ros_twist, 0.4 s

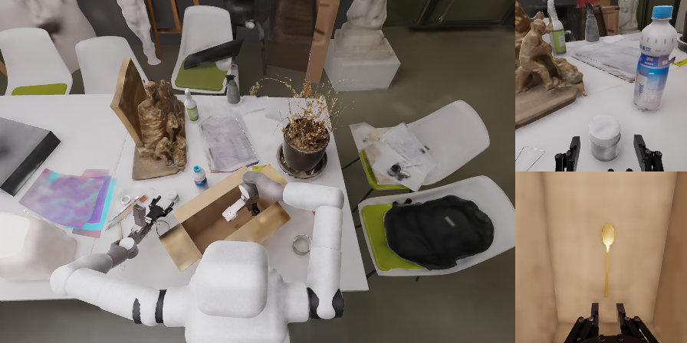R 436 -44 64, 0 0 -100, 80 60 0, 21. L 493 362 71, 88 -44 -17, -45 -89 0, 66. Camera -95 -42 1305, 52 -2 -86, -3 -100 1

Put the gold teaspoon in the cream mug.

right_twist: {linear: {x: 0.003, y: 0.000, z: -0.059}, angular: {x: 0.00, y: 0.00, z: 0.00}}
right_gripper: {position: 0.022}
left_twist: {linear: {x: 0.000, y: 0.000, z: 0.000}, angular: {x: 0.00, y: 0.00, z: 0.00}}
left_gripper: {position: 0.066}
